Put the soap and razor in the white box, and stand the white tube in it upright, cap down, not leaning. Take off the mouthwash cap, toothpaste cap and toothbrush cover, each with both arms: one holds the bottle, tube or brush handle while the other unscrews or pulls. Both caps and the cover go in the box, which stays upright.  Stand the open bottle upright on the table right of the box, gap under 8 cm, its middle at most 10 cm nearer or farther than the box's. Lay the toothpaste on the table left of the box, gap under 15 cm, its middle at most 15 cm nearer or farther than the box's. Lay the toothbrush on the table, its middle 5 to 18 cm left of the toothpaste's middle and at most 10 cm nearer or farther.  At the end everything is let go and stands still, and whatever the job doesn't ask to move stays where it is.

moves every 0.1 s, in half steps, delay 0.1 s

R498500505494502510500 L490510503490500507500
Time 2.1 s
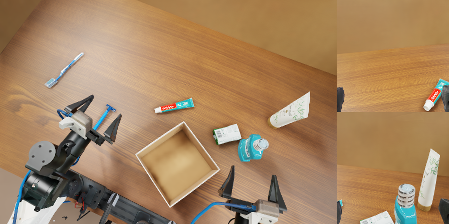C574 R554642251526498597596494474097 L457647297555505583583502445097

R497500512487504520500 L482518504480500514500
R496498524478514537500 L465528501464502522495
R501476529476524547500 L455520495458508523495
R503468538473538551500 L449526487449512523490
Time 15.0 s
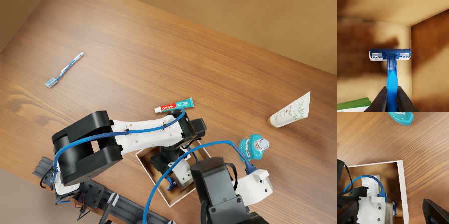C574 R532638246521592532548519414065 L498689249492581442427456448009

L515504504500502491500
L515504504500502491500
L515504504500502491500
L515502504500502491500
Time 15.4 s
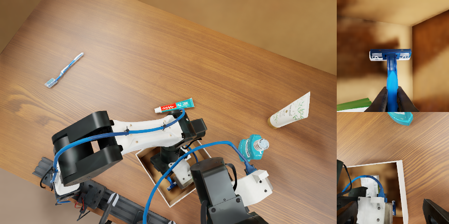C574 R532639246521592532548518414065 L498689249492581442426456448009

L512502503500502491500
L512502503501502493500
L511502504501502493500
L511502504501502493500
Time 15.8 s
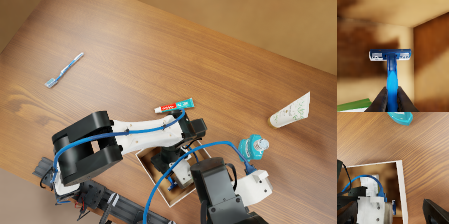C574 R532639246521593531548518414065 L499689249493581442426457448009

L511500504501502493515
L511500504501502493515
L520470519504500489510
L534444539509500482500
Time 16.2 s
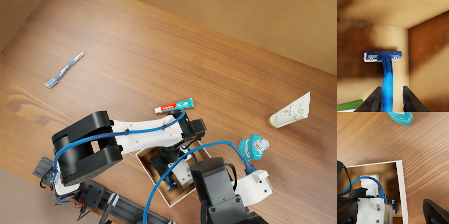C574 R532639246521593531548518414065 L498688248492580440427454449022

L532396553511500481500
L524356564514500482500
L524346595533488491500
L528350622553478494500
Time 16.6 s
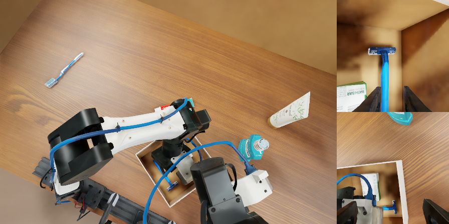C574 R532639246521593531548518414065 L500676253492581442427456448023

R496510506507492497500 L523380644568464507508
R493518512514486493500 L513404656575450517508
R481524529531474487500 L512438667573434518512
R474526542543464484500 L513468678567422519509
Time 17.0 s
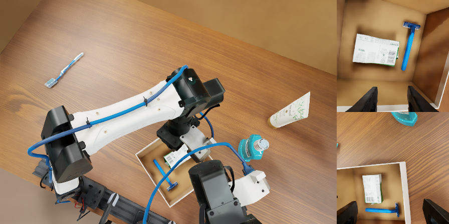C574 R531641248521590539550524417065 L506657273498595468437474427033

R471528541550460476500 L511510684555412518514
R473526535553458468500 L514530684548408512510
R477522527552460461500 L503554661538406519513
R482520518550464456500 L490568636531406527509
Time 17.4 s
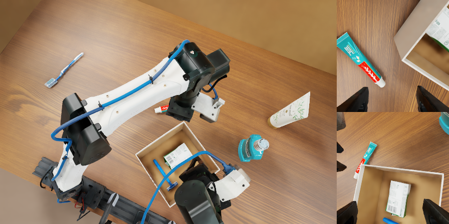C574 R524646256514570570567545442065 L510661299498600493473492404051

R488514512543472459500 L478580588525416539508
R494512510537478462500 L467582551520426546500
R497506508529486468500 L454564525514446538500
R497506504522488472500 L448548512513464527500
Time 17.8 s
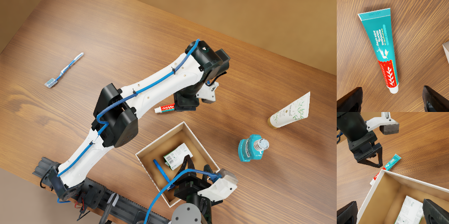C574 R520648258510545589580549466065 L508678309477597495512498401060

R498496505515492480500 L463522502509480514500
R499488507509494487500 L481506498509490505500
R497488508505496491500 L497482508510494497500
R497494504504496494500 L498470510510496497500
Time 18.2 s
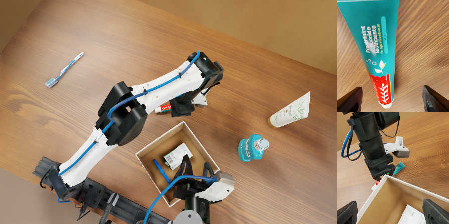C574 R520648259510537593585546473065 L503688307468594492521499402060

R497496504502496495500 L498462514511496495500
R496498502 L498462514511496495500
R496498502 L498462514511496495500
R496498502 L501462515511498495500
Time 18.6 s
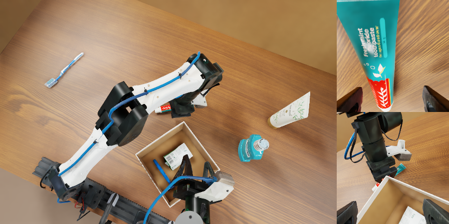C574 R520648259510536593586544474065 L503689307468594492522499402060

R497498504 L500464513511498495500
L501476511507498497500
L498490505
hold
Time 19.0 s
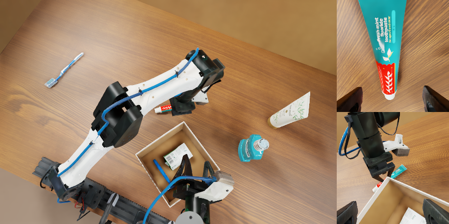C574 R519647259509535593586544475065 L504684308470595496523503403060

hold
hold
L490514503
L481526507
L476532510
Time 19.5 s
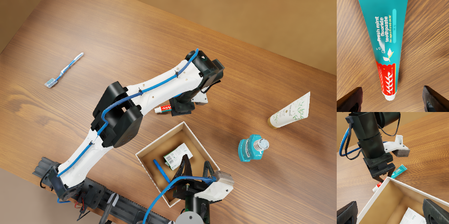C574 R519647260509535593586544475065 L503686308470595496523503403060

L475528512500498500500
L480522510
L485518505
L494514501
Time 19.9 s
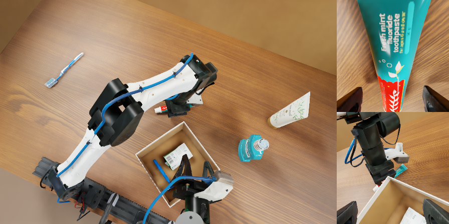C574 R519647260509535593586544476065 L500692309470595496525504403060

L500510500498504501500
L500506500498504501495
L501506502498504501495
L501506502498504501490
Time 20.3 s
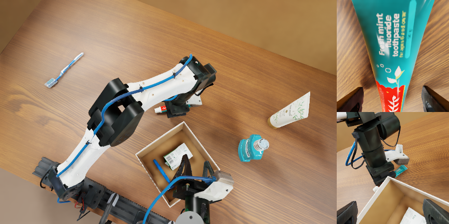C574 R519647260509535593586544476065 L500693309470595496525504403057

L501506502498504501490
L503508501497504499490
L504508503497504499490
L501508502498504501490
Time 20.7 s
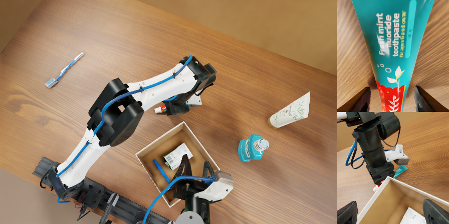C574 R519647260509535593586544476065 L499693309470595496524504403040

L503506501498502501490
L503506501500500500490
L504506503500500500490
L501506502500500500490
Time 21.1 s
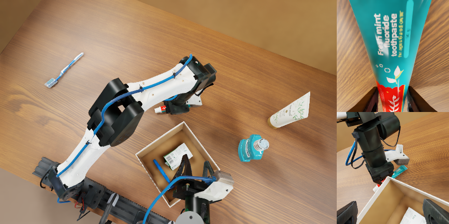C574 R519647260509535593586544476065 L500692309470595496523504403027

L502506499500500500490
L500506500498500501490
L499506498498500501490
L500506500498500501495
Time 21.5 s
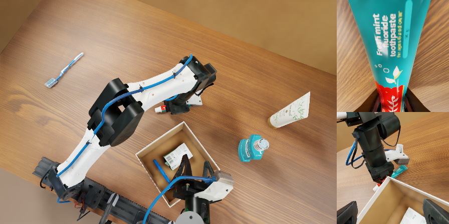C574 R519647260509535593586544476065 L500692309470595497523504403021

L499506498498500501495
L504476503501500497495
L510448506502500495505
L505404496498484481500
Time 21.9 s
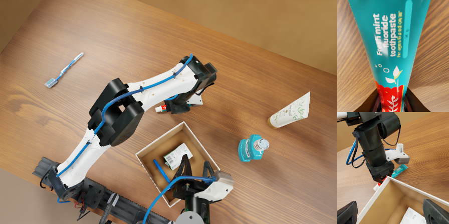C574 R519647260509535593586544476065 L500692310470595497523504403021

L501372484491470469500
L492354460481450456500
L491340444476436447500
L504352425468426449500
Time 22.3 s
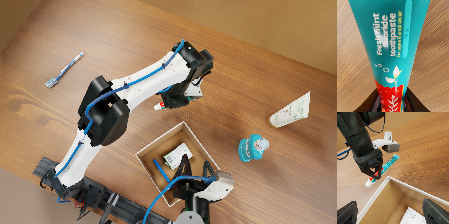C574 R519647260509535593586544476065 L499678308483598488536495407021

L518374413458422454500
L550404416450420466500
L570420419444418476500
L589440412439418489500
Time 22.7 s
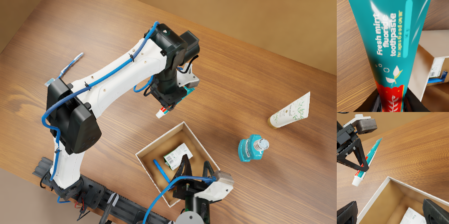C574 R519647260509535593586544476065 L502661299510595470563471428021

L600458403435422498500
L588484393427428511500
L577496394426434518500
L558494409434442521500
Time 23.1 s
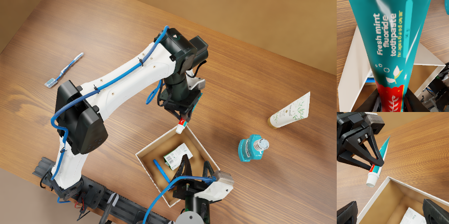C574 R519647260509535593586544476065 L517658285525582449585456471021

L543496419440450523500
L528486444455460517500
L518474464468468511500
L509474478479478508500
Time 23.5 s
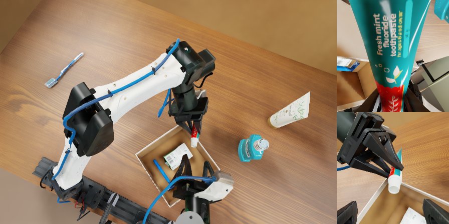C574 R519647260509535593586544476065 L522659279530574440591460496021

L504478480486486503500
L501480484489492501500
L500480482491494500500
L498480483493496499500
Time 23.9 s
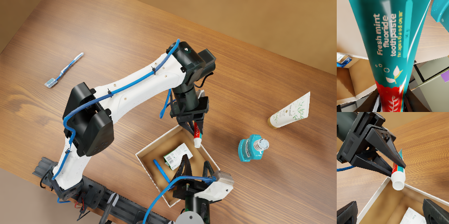C574 R519647260509535593586544476065 L523658278532572439592462503021

L498480483493496499500
L499482485495498498500
L499480489
L500480491
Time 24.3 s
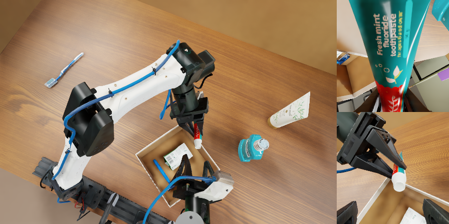C574 R519647260509535593586544476065 L523658277532570437593463507021

L499484494
L498492496
L500500500
hold
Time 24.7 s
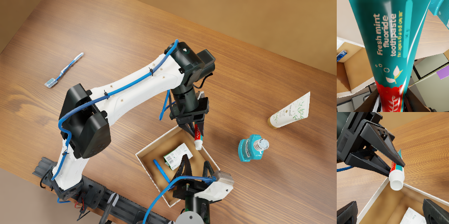C574 R519647260509535593586544476065 L523656276534570437592461506021

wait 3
R504508513496500500500
R510516529492500502500
R507520541492498502500
R499520545491492500500
